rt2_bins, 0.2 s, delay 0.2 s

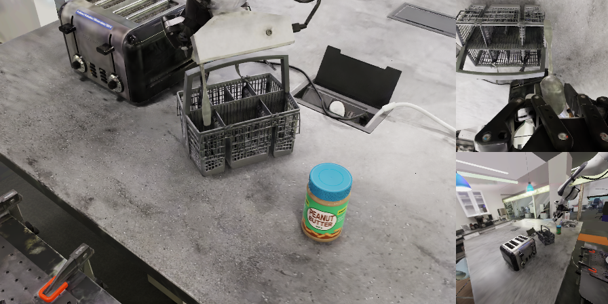R 495 -132 302, 28 46 -84, -86 51 -1, 37. Camera -40 -599 699, 60 46 -66, 61 -79 0

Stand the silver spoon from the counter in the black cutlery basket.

0 129 125 128 130 127 127 255
